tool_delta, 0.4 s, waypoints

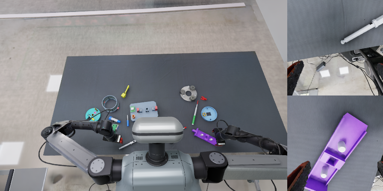R 471 1113 160, 0 100 1, 3 1 -100, 78. L -214 1062 131, 6 98 -18, 98 -9 -17, 92. Camera 1189, -2 92 40, 100 2 0

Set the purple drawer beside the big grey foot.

R498502550500500499450
